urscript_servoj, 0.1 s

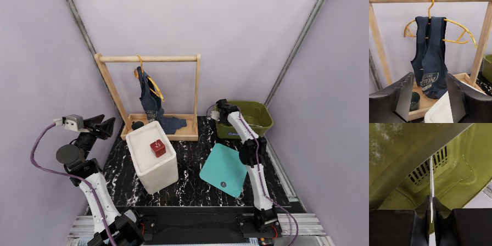R joints 14 143 143 -61 27 -64, 572 -273 154, 53 -34 -78, 76 -21 61, 5. L joints 41 59 54 38 53 -29, 308 381 456, 90 -28 33, -29 -96 0, 49. Camera -115 55 869, 69 0 -73, -1 -100 -1
servoj([0.2411, 2.4925, 2.4903, -1.0708, 0.4779, -1.1240]) # right
rq_move(242) # right
servoj([0.7161, 1.0213, 0.9466, 0.6644, 0.9248, -0.4983]) # left
rq_move(112) # left

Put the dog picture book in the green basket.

servoj([0.2525, 2.4680, 2.4600, -1.0512, 0.4758, -1.1155]) # right
rq_move(193) # right
rq_move(108) # left
